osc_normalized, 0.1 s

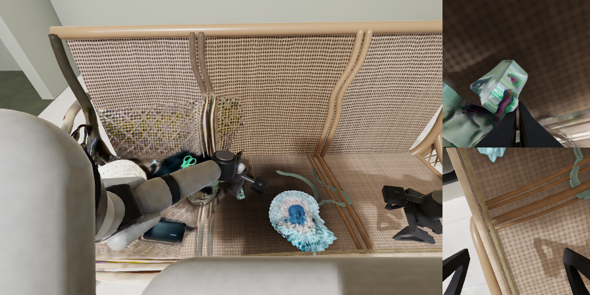R 346 -417 114, 8 29 -95, 96 -28 0, 89. L 489 27 38, 0 -1 -100, -92 40 0, 2. Base. Camera 64 57 697, 70 1 -71, 1 -100 -1

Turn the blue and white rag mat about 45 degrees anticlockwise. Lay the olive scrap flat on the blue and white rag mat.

[0.000, 0.000, 0.000, 0.000, 0.000, 0.000, -0.99, 0.004, -0.031, 0.004, -0.005, -0.001, -0.004, 0.94, 0.000, 0.000, 0.000]
